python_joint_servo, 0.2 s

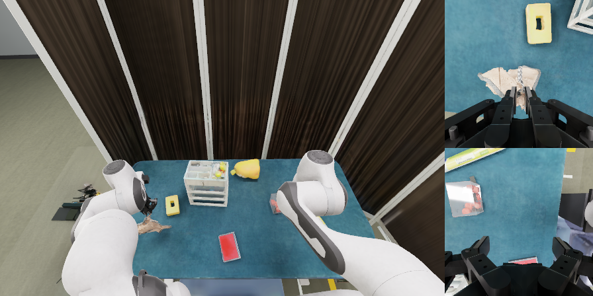R joints 6 -41 -5 -154 -3 113 48, 326 -245 307, 0 0 -100, -100 -1 0, 85. L joints 26 -25 -8 -153 -8 130 -30, 376 364 243, 5 -3 -100, 15 -99 4, 11. Camera -62 26 1079, 70 0 -72, -1 -100 -2
right.servo_j([0.098, -0.724, -0.080, -2.691, -0.054, 1.968, 0.841])
right.gripper.move(0.085)
left.servo_j([0.453, -0.433, -0.139, -2.666, -0.138, 2.267, -0.518])
left.gripper.move(0.011)

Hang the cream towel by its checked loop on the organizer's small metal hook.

left.servo_j([0.358, -0.512, -0.075, -2.732, -0.238, 2.360, -0.289])
left.gripper.move(0.000)
